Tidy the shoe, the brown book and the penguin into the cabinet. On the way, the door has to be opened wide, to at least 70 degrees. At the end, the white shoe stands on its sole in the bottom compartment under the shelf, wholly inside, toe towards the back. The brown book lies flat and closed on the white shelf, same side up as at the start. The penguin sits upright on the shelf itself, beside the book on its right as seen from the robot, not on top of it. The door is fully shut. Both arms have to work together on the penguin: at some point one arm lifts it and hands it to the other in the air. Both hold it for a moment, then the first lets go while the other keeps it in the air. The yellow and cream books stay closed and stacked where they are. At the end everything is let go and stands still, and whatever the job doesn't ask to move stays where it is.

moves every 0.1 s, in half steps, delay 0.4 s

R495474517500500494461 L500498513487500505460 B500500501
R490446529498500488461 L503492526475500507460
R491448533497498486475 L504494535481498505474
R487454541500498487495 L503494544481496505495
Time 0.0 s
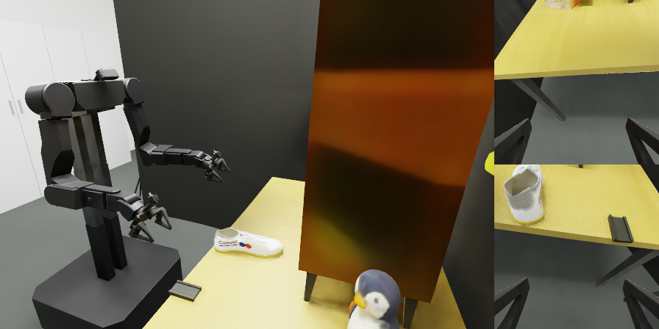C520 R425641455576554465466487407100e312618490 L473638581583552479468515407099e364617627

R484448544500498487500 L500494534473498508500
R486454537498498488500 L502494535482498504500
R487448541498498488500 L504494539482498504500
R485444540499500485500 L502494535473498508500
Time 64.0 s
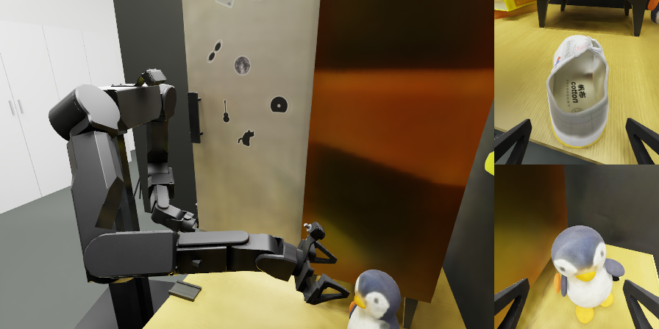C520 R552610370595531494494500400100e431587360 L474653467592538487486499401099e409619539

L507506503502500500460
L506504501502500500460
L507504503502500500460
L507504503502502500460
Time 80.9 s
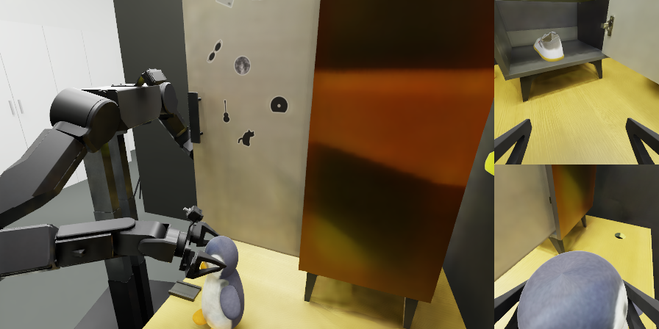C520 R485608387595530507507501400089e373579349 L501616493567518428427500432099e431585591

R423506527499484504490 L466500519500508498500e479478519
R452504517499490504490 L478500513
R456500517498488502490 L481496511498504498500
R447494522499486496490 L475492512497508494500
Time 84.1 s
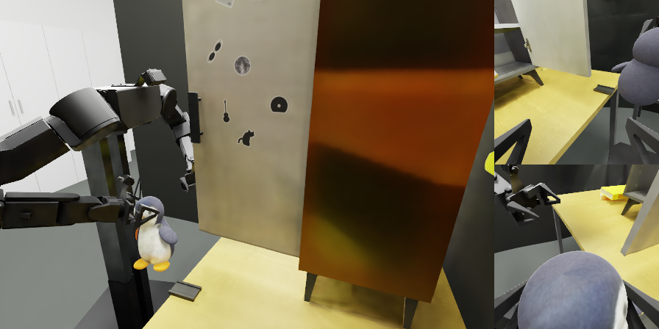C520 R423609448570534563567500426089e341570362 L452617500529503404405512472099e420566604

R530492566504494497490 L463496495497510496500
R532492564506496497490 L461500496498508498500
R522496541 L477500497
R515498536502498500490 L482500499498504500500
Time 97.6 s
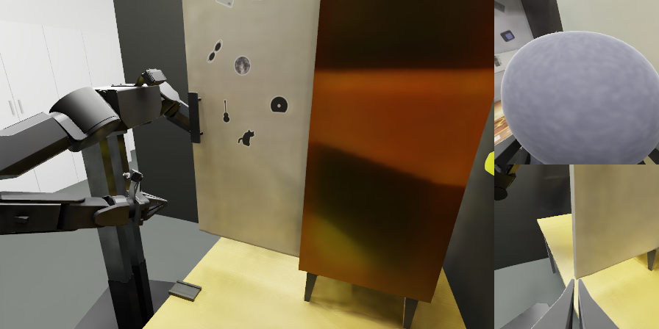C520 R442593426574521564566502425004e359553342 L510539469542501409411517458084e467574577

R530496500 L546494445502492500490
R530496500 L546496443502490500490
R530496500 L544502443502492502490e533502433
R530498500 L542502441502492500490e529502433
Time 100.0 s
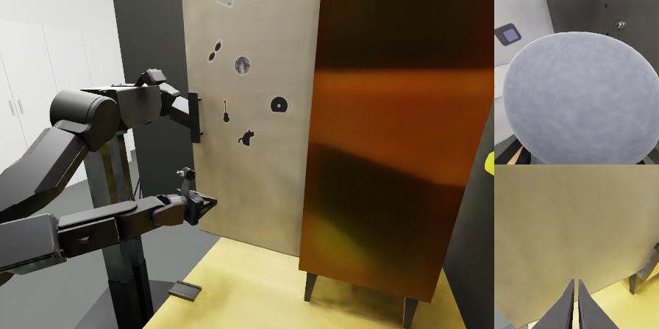C520 R478590422575519563564500423004e379577346 L562534419561499421422517440084e497561520

R518498501 L501532494
R515500504 L499532496
R515500504 L497526496
R517496504 L497524496
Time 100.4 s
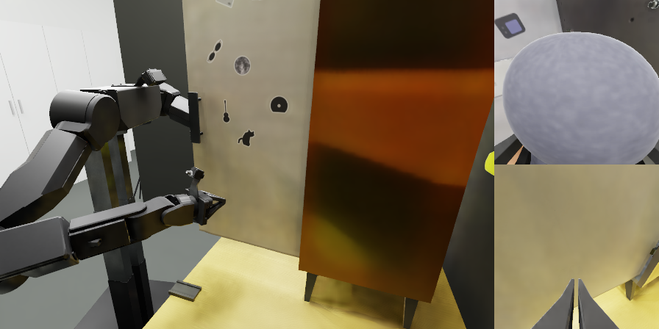C520 R485589421576517563564500423004e384580347 L569537417563499422423516438083e498559516

R514498502 L497522496
R515498504 L495524497
R515498504 L495524497
R511498504 L495520497
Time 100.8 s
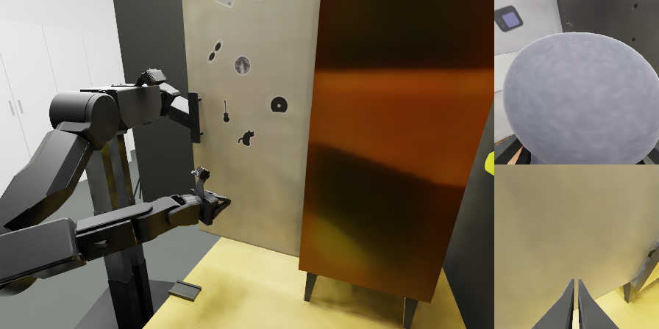C520 R487589421576517563564500423004e387581347 L570540417563499422423516438083e497560516

R503500504 L497516496e501496504
R501500504 L498512498
R499498506 L498512500
R499498506 L501504504
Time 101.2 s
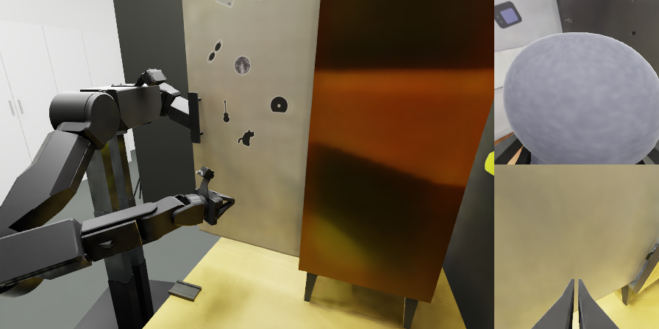C520 R491589420576517563564500423004e389582347 L570542417563499422423516438083e497561516

R499498506 L501502504
R501498504 L501502504
L503502506
L503502504
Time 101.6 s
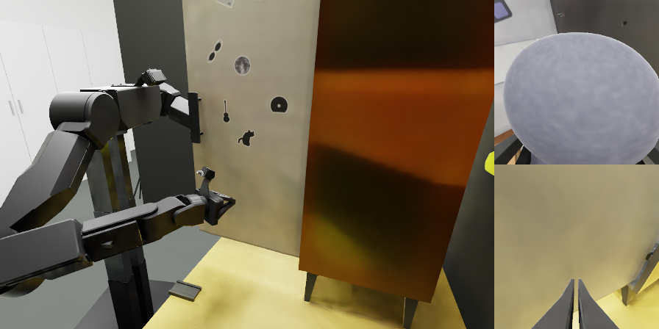C520 R491589420576517563564500423004e390582347 L569544415562501422423517439083e497561516

hold
hold
hold
L500500500500500500517
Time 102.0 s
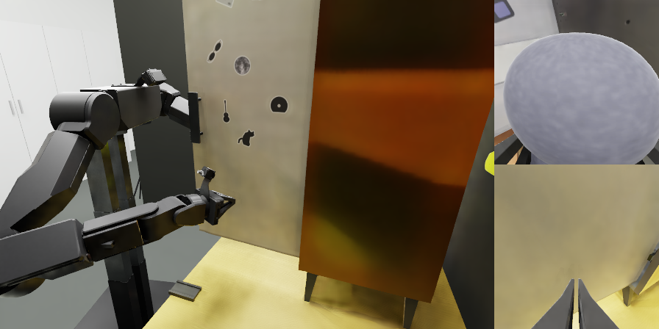C520 R491589421576517563564500423004e390582347 L569544415562501422423517439083e497561516

L500500500500500500517
L500500500500500500516
hold
hold
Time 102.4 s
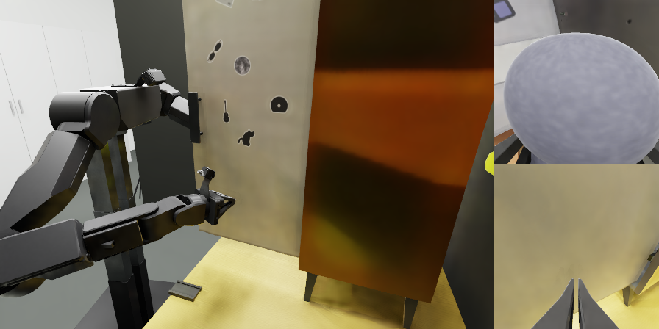C520 R491589421575517563564500423004e390582347 L569545416563501422423517438083e497561516

hold
hold
L483500521
L466500543
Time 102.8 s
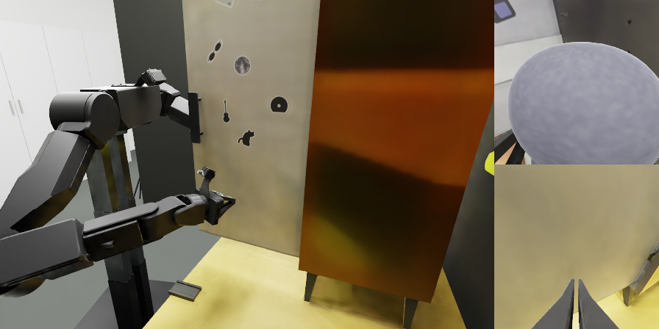C520 R491589421575517563564500423004e390582347 L569544416563500422423517438099e497561517

L450500556
L447506554
L448496556
L450490560496506499500
L466492545496504501500
L475498550496502503500
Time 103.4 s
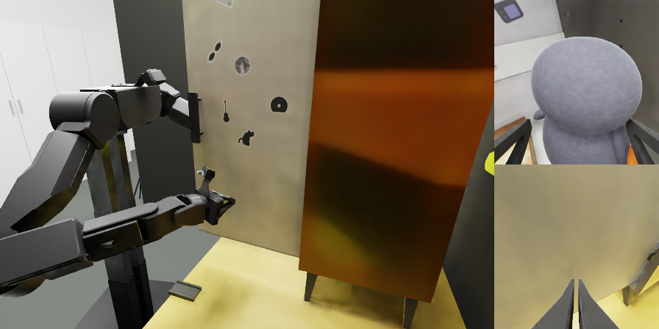C520 R491589421576517563564500423004e390582347 L564545424564502423424518438099e495565525

L472498557494506503500
L470498571496506503500
L486502557
L481498549498502502500e475520538
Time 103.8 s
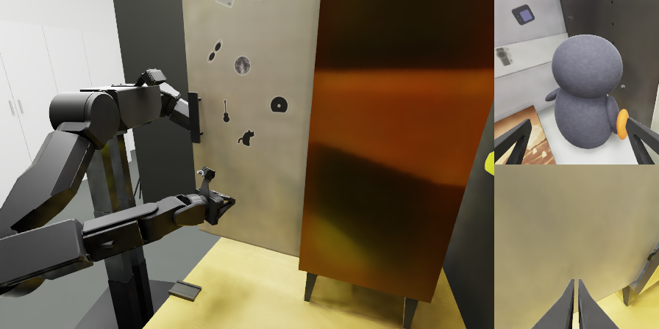C520 R491589421575517563564500423004e390582347 L557545434563501422423517438099e492570537

L469498553496506503500e470522543
L468500569494506503500
L484504559
L484498553498500502500
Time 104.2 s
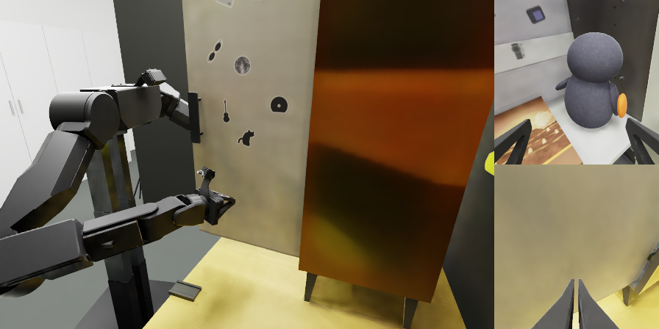C520 R491589421575517563564500423004e390582347 L554545446561502421422516440099e488572547

L471498553497506505500
L468502569496506503500
L486504559
L483502551
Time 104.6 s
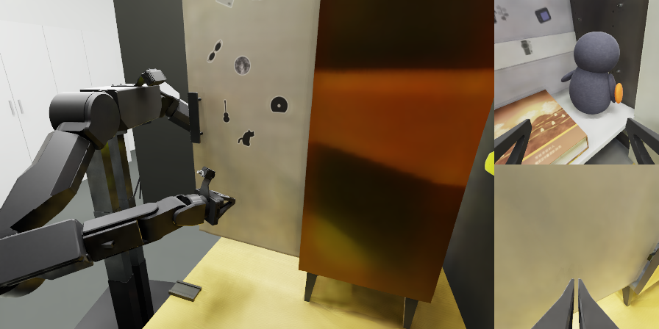C520 R491589421575517563564500423004e390582347 L550545457559501420420513441099e482574556

L471498553496506503500
L470500573497504505500
L486502559
L481500549498502500500
